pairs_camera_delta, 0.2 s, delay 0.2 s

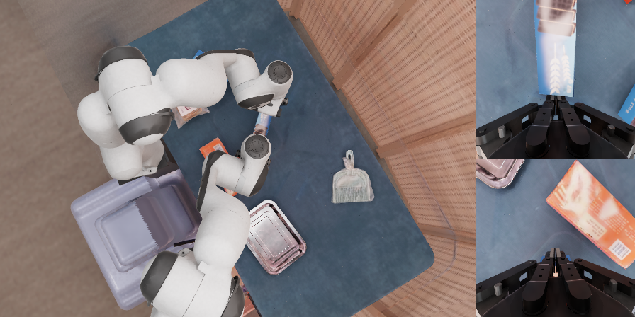R 52 7 1287, 0 12 99, -96 -28 4, 1. L 116 -209 1309, 0 10 100, -96 -29 3, 1. Camera 1383, 0 -10 -99

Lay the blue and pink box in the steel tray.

R: position x=+24 y=+50 z=-11 rotation rx=+1.2 ry=-0.7 rz=-7.4 grip=-1 | L: position x=-5 y=+55 z=-10 rotation rx=+0.0 ry=-0.8 rz=-7.4 grip=-1
